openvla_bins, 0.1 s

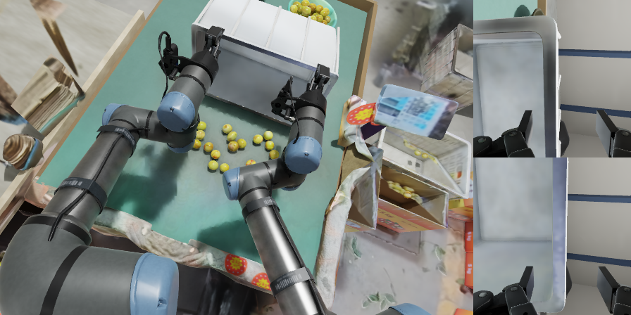R 226 -232 720, 27 -77 58, 19 -55 -82, 62. L -51 -328 709, 26 -78 57, 20 -53 -82, 61. Camera 858, 16 -35 -92

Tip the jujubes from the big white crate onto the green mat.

130 137 115 117 124 128 180 121 134 115 116 124 128 180
